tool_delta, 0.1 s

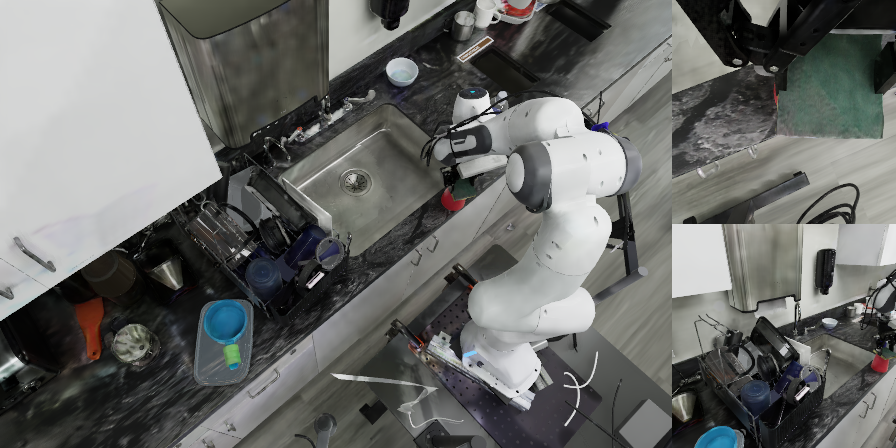R 385 1247 765, 12 97 -22, 95 -5 29, 62. Camera 1491, 0 89 46, 100 0 0

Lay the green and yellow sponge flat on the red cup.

R511499500499500497460
